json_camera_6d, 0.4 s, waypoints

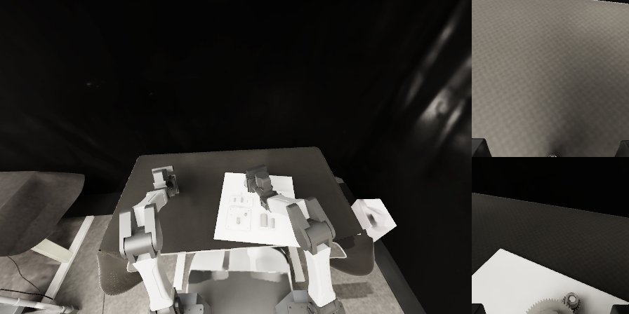R 77 137 1004, -33 -35 88, 93 -26 24, 30. L -334 180 990, -16 -6 98, 97 -17 15, 35. Camera 865, -2 -70 -72
{"right": {"position": [0.077, 0.137, 1.004], "rotation": [-0.147, -0.897, -0.417, 0.934, -0.265, 0.241], "gripper": 0.030}, "left": {"position": [-0.334, 0.180, 0.990], "rotation": [-0.159, -0.983, -0.087, 0.974, -0.171, 0.151], "gripper": 0.035}}

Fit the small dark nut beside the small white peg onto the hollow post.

{"right": {"position": [0.075, 0.138, 1.011], "rotation": [-0.149, -0.895, -0.420, 0.936, -0.265, 0.232], "gripper": 0.000}, "left": {"position": [-0.335, 0.189, 1.005], "rotation": [-0.162, -0.984, -0.072, 0.975, -0.171, 0.143], "gripper": 0.036}}
